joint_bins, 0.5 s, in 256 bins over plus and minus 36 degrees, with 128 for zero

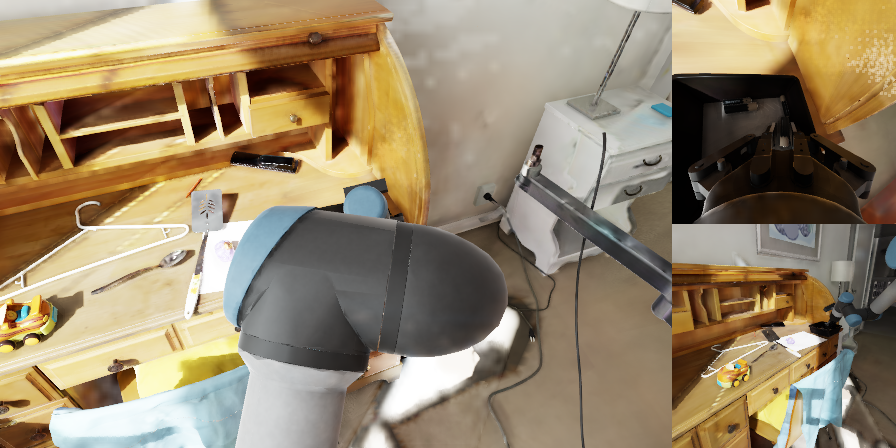R joints -218 -35 83 -175 -93 -21, 735 -428 31, 45 -42 -79, -38 -89 26, 22. Camera 126 -7 759, 64 -32 -70, -44 -90 1

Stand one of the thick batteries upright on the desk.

129 127 127 130 128 129 65
